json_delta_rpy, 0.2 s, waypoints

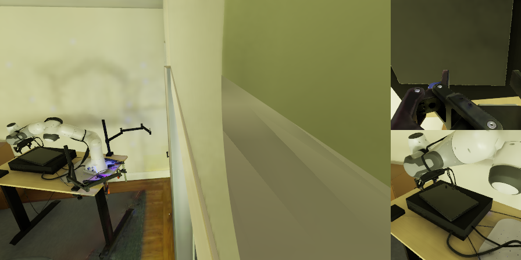R 756 31 93, 17 -25 -95, 34 92 -18, 75. Camera -1207 1595 1154, 14 -90 -41, -99 -15 0

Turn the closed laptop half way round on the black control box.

{"arm": {"position": {"x": 58.6, "y": 15.3, "z": 0.6}, "rotation": {"roll": -6.0, "pitch": -0.4, "yaw": 27.5}}}
